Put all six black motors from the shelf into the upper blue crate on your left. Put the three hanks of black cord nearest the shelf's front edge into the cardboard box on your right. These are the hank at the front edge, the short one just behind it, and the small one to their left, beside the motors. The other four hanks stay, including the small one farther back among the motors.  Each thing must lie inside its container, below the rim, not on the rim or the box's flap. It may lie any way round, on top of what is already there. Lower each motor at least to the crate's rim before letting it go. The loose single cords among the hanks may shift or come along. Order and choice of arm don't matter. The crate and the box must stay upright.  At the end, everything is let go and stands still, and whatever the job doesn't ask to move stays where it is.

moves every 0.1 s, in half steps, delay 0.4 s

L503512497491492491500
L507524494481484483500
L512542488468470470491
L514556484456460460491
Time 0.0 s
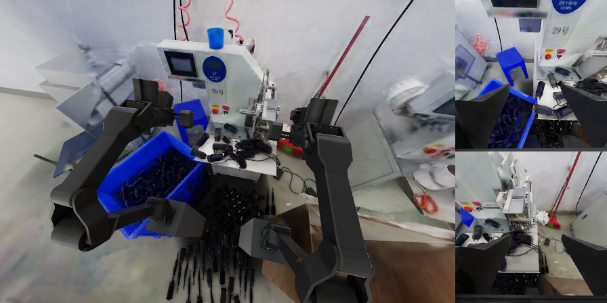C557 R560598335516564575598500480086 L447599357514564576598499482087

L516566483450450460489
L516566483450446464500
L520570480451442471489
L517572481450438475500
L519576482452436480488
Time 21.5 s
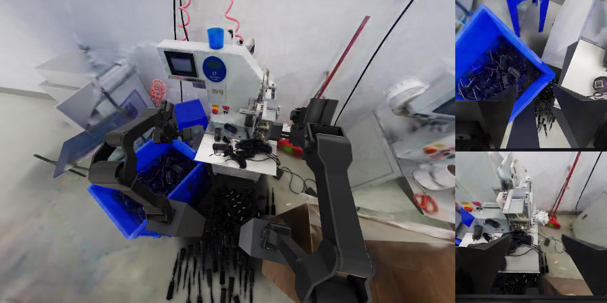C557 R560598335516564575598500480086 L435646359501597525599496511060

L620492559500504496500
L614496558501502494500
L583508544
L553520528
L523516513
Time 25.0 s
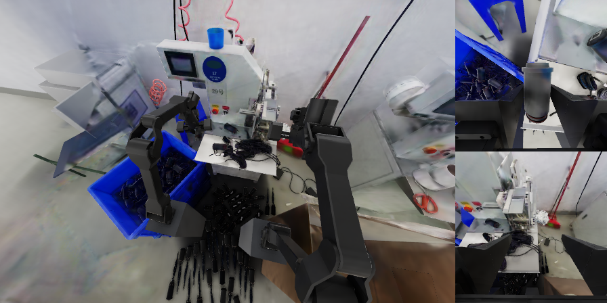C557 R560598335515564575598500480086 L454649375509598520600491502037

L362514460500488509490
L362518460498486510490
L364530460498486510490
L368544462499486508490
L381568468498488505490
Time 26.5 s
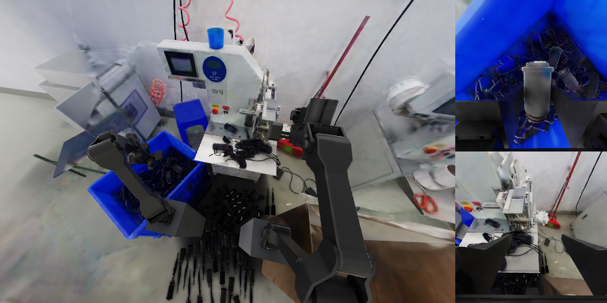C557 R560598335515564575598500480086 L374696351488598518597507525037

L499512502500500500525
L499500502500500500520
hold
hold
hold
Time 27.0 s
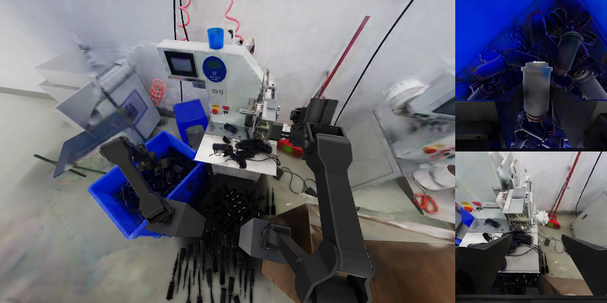C557 R560598335515564575598500480086 L374716351488598518597507525052

hold
L500474500
L501446498498502499500
L500402500497506501500
L502376496497508501500
L505360498499508502500
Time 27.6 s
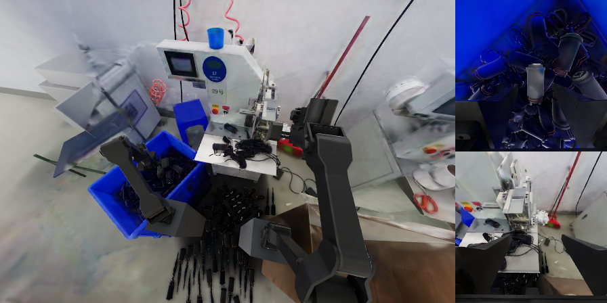C557 R560598335515564575598500480086 L374715351488598518597507525060

L510360498497510501500
L524362500497516501500
L538366499496522500500
L564378500496532500500
L582388502496540500500
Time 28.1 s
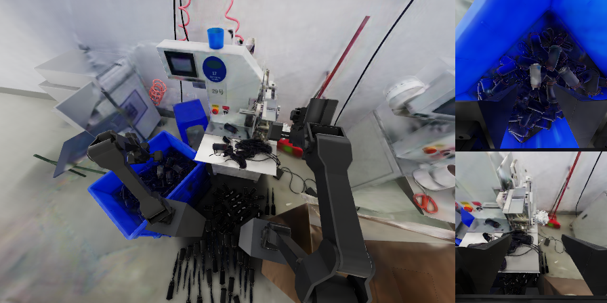C557 R560598335515564575598500480086 L374688352489598517598508520060

L606412504493552501500
L618428507493558501500
L630450508492562503500
L635464508492564503500
L639480508492568503500
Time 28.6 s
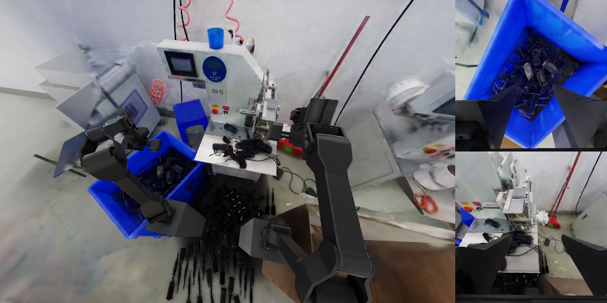C557 R560598335515564575598500480086 L388657352493599515599509493060

L638484510495570502500
L639488508495570502500
L639490508494568504500
L639488508494566504500
L638486510494564504500
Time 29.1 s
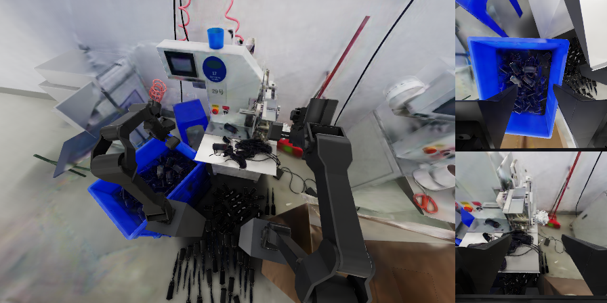C557 R560598335515564575598500480086 L421647355499599511580507440060

L636488509494562504500
L636490509496562505500
L635496508497558503500
L630500508495554502500
L593510507497538503500
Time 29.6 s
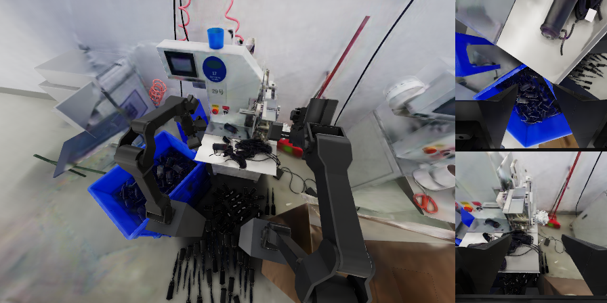C557 R560598335515564575598500480086 L457644358502600505533505406060

L559522505498522504500
L524516504499508502500
L508506501
hold
hold
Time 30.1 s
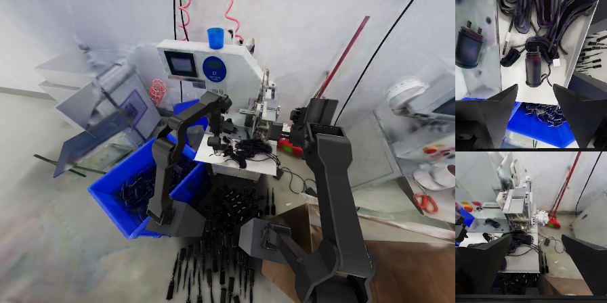C557 R560598335515564575598500480086 L486645360501600501490501401060

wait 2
L501524498500494500500
L499548497501488498500
L498566499500488500500
L499568502500492500500
L499556502
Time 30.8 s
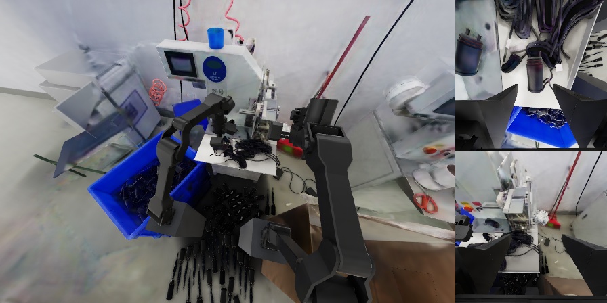C557 R560598335515564575598500480086 L488647360500600501488501401060

L500542500
L500520500500500500462
L500508500500500500462
L498500499500500500475
L498502499500500500485
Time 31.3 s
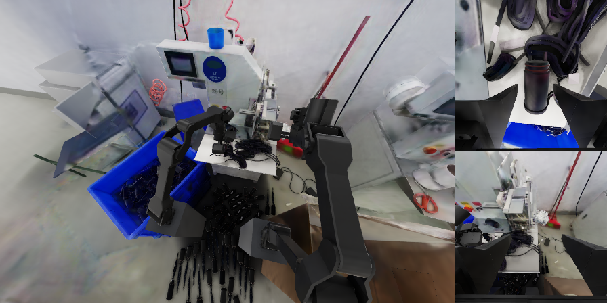C557 R560598335515564575598500480086 L488661360500600501495501400060

L498502499500500500486
L500500500500500500486
hold
hold
L498472499
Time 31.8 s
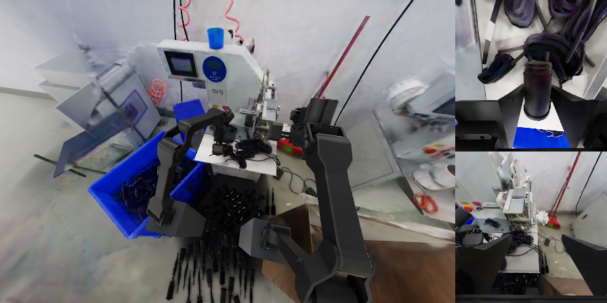C557 R560598335515564575598500480086 L488663360500600501495501400037

L499444497
L469422497503498499490
L438416496
L394456496505496498490
L369494493508494497490
L357516495510492498490
L357514495509490500490
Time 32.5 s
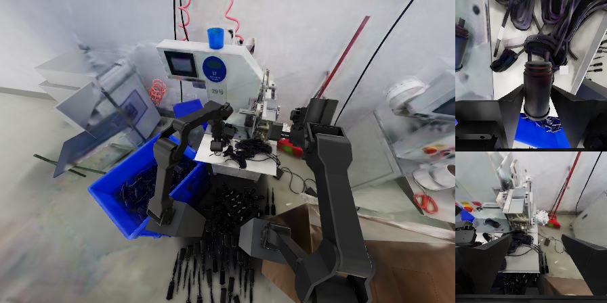C557 R560598335515564575598500480086 L484652360501600501496501400037

L358514493511488500490
L356514494510484502490
L356514494510484502490
L356516492509484504490
L360532494508484506490
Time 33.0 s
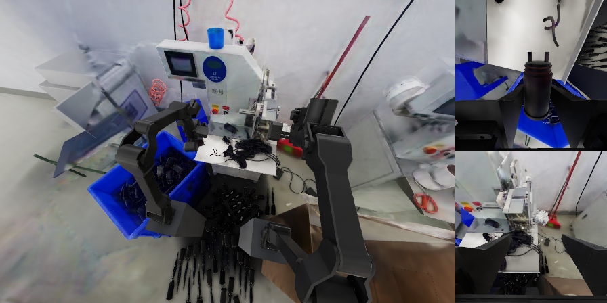C557 R560598335515564575598500480086 L451650358502600508503508400037

L364546495508484506490
L377570495506486505490
L386588495506486507490
L413608498504490506490
L429622501503494503490
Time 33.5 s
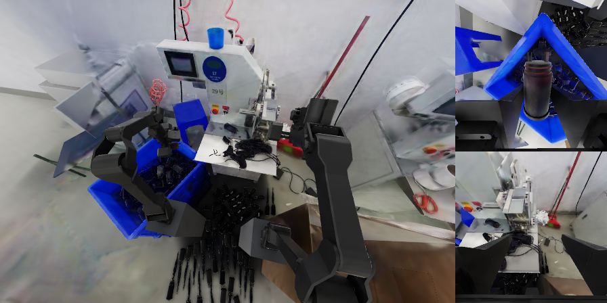C557 R560598335515564575598500480086 L415656356497599515517516403037

L456636500501496503490
L471640502
L488640501
L495636502
L499604502
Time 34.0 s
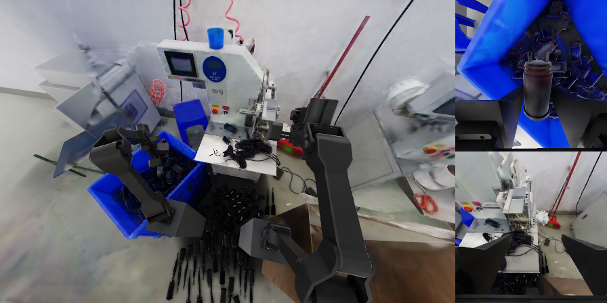C557 R560598335515564575598500480086 L392682354492598518524520405037

L498572504
L498534505502500501540
L499512502502500501540
L499500502500500500536
L500500500500500500514
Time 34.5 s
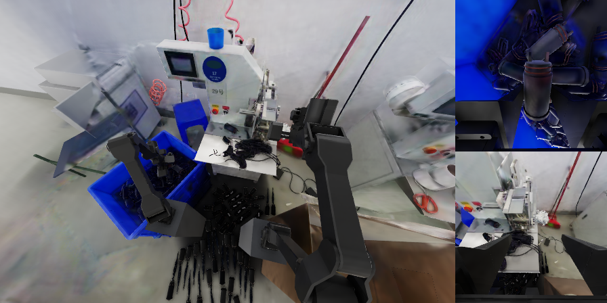C557 R560598335515564575598500480086 L390713353491598518525520405037

hold
hold
hold
hold
L500476500
